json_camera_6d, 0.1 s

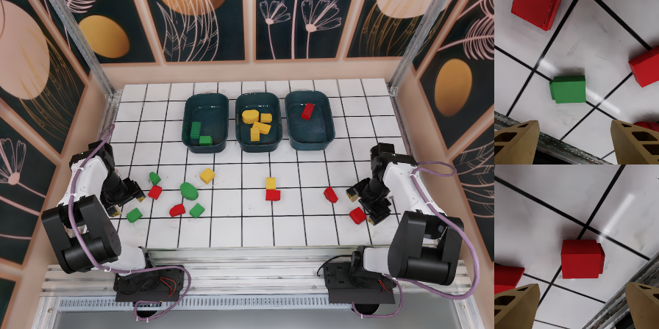R 350 135 934, -1 55 84, 50 72 -47, 68. L -364 126 951, 5 55 84, 80 -52 29, 56. Camera 956, -2 -50 -87
{"right": {"position": [0.350, 0.135, 0.934], "rotation": [0.864, -0.419, 0.280, 0.504, 0.724, -0.472], "gripper": 0.068}, "left": {"position": [-0.364, 0.126, 0.951], "rotation": [-0.594, -0.656, 0.466, 0.803, -0.520, 0.291], "gripper": 0.056}}

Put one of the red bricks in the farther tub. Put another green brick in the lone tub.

{"right": {"position": [0.352, 0.139, 0.934], "rotation": [0.866, -0.420, 0.273, 0.501, 0.720, -0.480], "gripper": 0.067}, "left": {"position": [-0.362, 0.135, 0.955], "rotation": [-0.607, -0.640, 0.472, 0.793, -0.528, 0.304], "gripper": 0.056}}
